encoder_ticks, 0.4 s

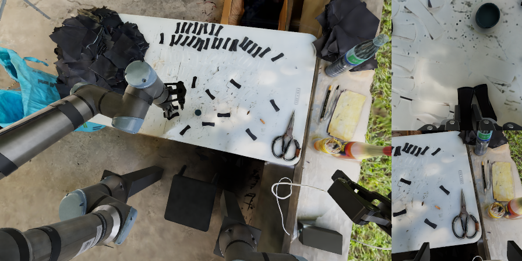R joints -72 -54 -113 -77 81 17, 377 -368 404, 45 -1 -89, -2 -100 0, 88. L joints -94 -103 -119 -50 90 62, 467 145 44, -4 0 -100, -91 -40 4, 17. Camera 358 -104 724, 6 16 -99, 30 -94 -13
1228,1429,766,1168,2972,2236,88,984,872,690,1483,3075,2759,17

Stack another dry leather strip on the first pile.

1228,1429,766,1168,2972,2236,88,970,885,634,1522,3076,2552,7
